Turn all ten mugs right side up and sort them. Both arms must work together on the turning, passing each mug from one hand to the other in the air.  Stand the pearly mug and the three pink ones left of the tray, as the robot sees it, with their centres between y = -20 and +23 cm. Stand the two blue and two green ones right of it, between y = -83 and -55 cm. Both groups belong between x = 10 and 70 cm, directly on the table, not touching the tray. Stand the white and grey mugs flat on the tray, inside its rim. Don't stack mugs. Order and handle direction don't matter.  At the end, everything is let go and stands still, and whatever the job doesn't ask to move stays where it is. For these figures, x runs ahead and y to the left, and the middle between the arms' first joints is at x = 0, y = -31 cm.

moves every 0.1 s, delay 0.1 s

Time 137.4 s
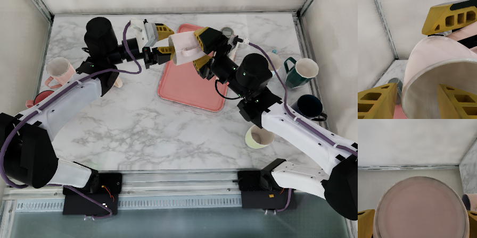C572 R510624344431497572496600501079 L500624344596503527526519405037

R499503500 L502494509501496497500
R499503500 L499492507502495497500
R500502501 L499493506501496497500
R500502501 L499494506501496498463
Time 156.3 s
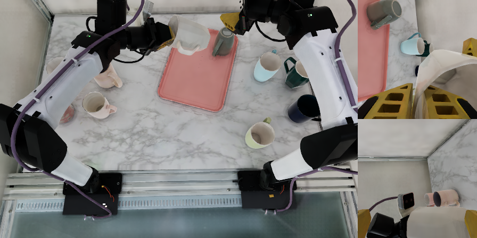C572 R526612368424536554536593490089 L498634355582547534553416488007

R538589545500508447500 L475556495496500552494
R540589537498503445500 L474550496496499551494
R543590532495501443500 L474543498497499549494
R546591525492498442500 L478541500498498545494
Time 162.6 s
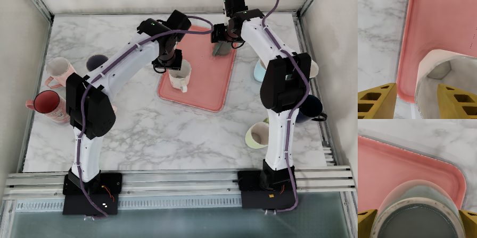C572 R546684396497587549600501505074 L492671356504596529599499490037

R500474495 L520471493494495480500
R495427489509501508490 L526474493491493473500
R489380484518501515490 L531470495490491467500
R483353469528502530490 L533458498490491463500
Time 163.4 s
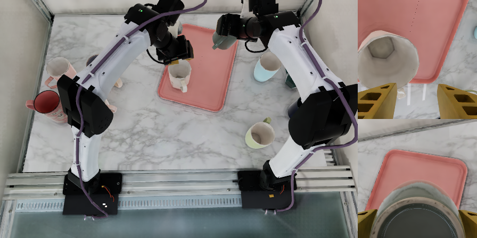C572 R544649376472572564594533504074 L506659352545589512589454505037

R480431450524504555490 L529407497496498457500
R480422450527504557490 L523401493496501457500
R483404449531506558490 L518398490496503458500
R487394449535508560490 L512399487496505460500
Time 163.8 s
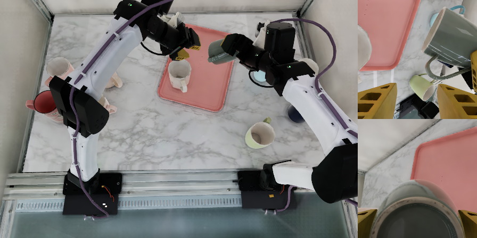C572 R542648356452551572571571497074 L514644351571571505569430515037

R490392447535508560490 L507401484496507462500
R491401447533509560490 L506407482499507467500
R496410447530511559490 L505412480502507471500
R497426457524511552490 L506428481503505477500
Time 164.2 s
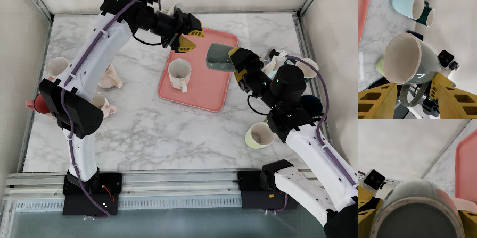C572 R538637339445513582530595504074 L517628349587549497548415522037

R498438465519510545490 L506443483504504482500
R500446478515508533490 L504459486504503487500
R503453486513506525490 L502471490503503491500
R509450492514506520490 L501475491504502492500
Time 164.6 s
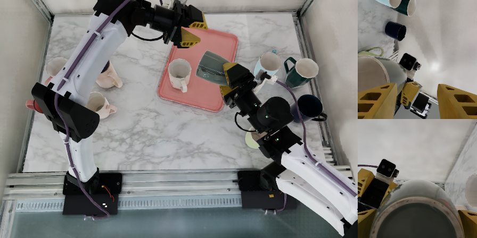C572 R531636329446497584503600506074 L518619347592539495539411523037

R511450494515505517490 L500474492505502493500
R510451493514504515490 L500474492505502493500
R509454493514503514490 L499472492506502493500
R508456493513502513490 L499472492506502493500
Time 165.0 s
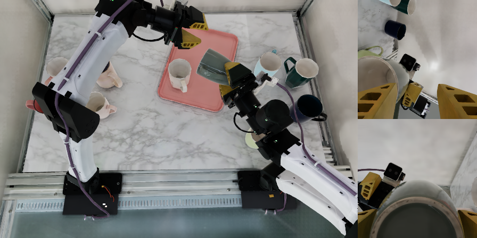C572 R531635329450494586499600507074 L519620346592539494539411524037

R507456492514502513490 L499472492506502493500
R507457492513502512490 L499474493506502493500
R506461493512501510490 L499479494505501495500
R505469495510501508490 L500488497503501497500
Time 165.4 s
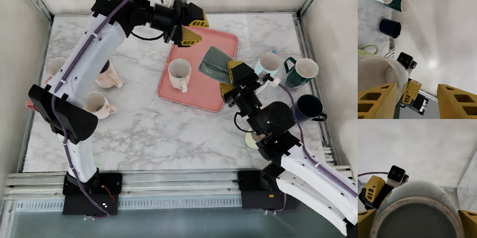C572 R532630328451487586494599511074 L519615345594535494535409520037

R503479497507500505490
R501487499504500503490 L501506502
R500493500 L501507503
R500496500 L501506503
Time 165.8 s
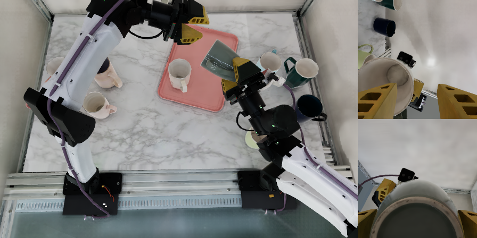C572 R533625327453479586488598518074 L518611344594532494533407517037

R499498501 L501506503
R499498501 L501506503
L501506502
L501506502
L501506502
L501506502
L501506502
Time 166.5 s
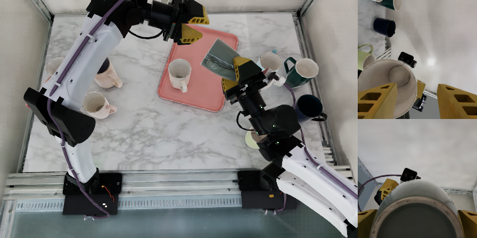C572 R533623327453477585487597519074 L518611344594532494533407517037

R499502501 L501505502
R499503501 L501505502
R500503501 L500505502
R500503501 L500503501
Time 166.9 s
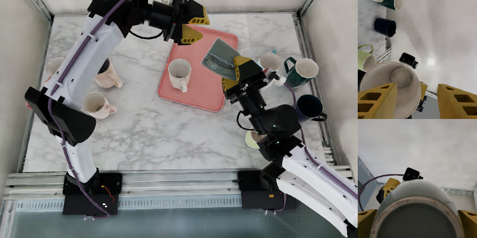C572 R533623327453477585487597519074 L519612344594533494533407518037

R500503501
R499503500
R499503500 L508497495502499500500
R499503500 L517494490503498499500
R500503501 L528498483503498500500
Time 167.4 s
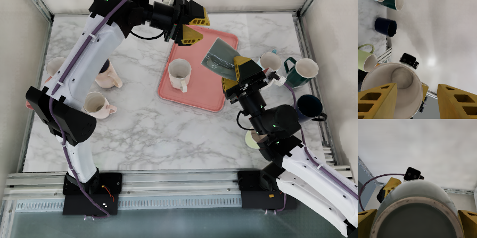C572 R533623327453477585487597519074 L520614344594533493534408519037

R500503501 L533496479504498500500
R500502500 L526490481505498499500
L517486485505498498500
L506482492505497497500
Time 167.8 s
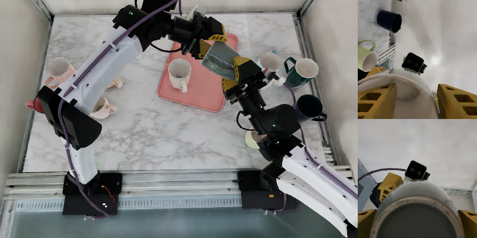C572 R533624327453478586488598518074 L531620337592537490538410521037

L498479498505496497500
R501498500 L495477500505496496500
R501498500 L495476499506497496500
R500498499 L495476499506497496462
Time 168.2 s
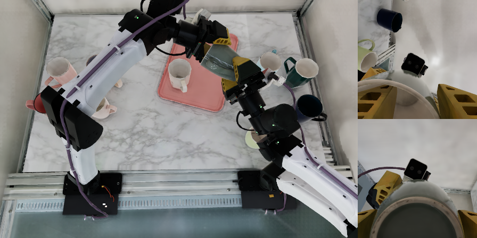C572 R533624327453479586488598517074 L533621336592537490538410522037

R499498499 L495475499506497497462
R501495499 L495480497506498497479
R503495500500500505490 L497482499509501496483
R503497500499501505490 L497484500509501496483
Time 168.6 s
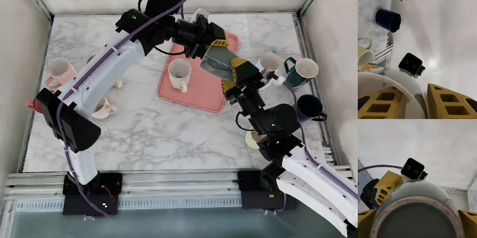C572 R532624327451479585492598520074 L532619336593537492538411525018

R503498501498501505490 L499485501508502496483
R503499501498501504519 L500486500508502496490
R504499502498501504519 L500487499508502496490
R503499501498501504517 L500487499507502496490
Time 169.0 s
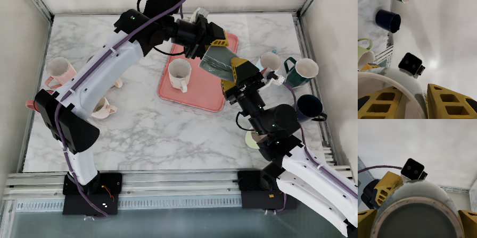C572 R533623327452477585488597520083 L532618335593537494537410521018

R498508500499500495500 L500492499
R496514501499500491500 L501500499495499500490
R495517501498500490500 L501504500493499501490
R501509491501499491500 L494502501492500502490
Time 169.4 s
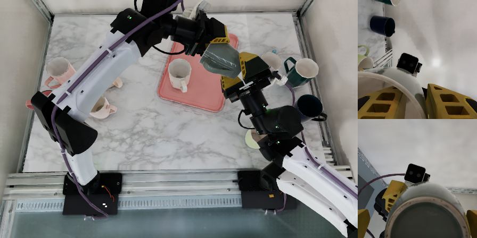C572 R534619326455472585480596520092 L532614335594534495534407512018

R508501480504498493500 L488500502493501502490
R513513480503497486500 L484505512498499504490
R512530484501495478500 L481517523502496508490
R510544502500495464500 L492545529511494518490
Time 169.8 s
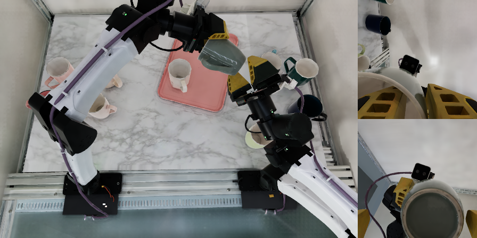C572 R539615321455467583482595527092 L530610336595532495532406510018

R505554514498494454500 L506567530518494526490
R509553518498494450500 L517587526524498533490
R513543514499492452500 L522602520525502539490
R516527506501492460500 L517606514527506544490
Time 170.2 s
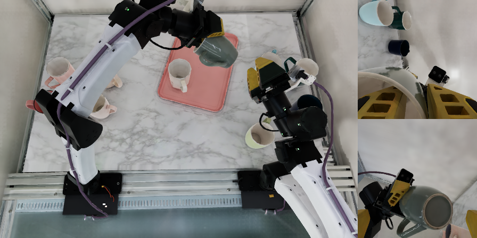C572 R549622326452481586518594530092 L531620344588547509548413491018

R516519501502492468500 L510601513530508545490
R508519498500493479500 L500594511531512547490
R502519499498494486500 L495588509532515549490
R496517499496494492500 L493584507531518548490
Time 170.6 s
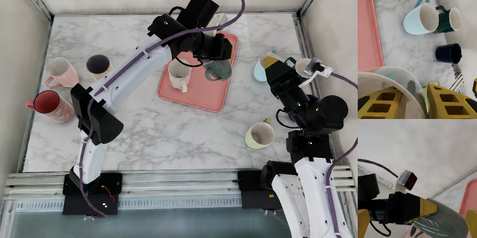C572 R558624328450491586543583534092 L538644345567572519573443462018

R495515500496495495500 L491583504529520548490
R496513501495496496500 L492579502522517540490
R497512501496496497500 L494574503517514532490
R497512501496497497500 L490569502509508524490
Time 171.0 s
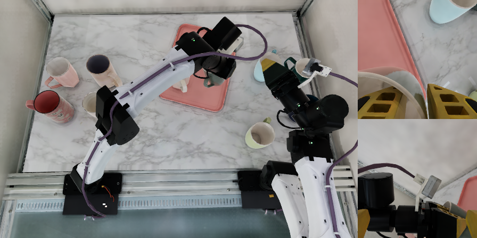C572 R557625328448492585545582535092 L541661343545584530575482437018

R497512501496497497500 L488568503504504519490
R497510500496497498500 L487559503502501515490
R498507500497498499500 L488549503501500513490
R499503500 L490539503501499511490
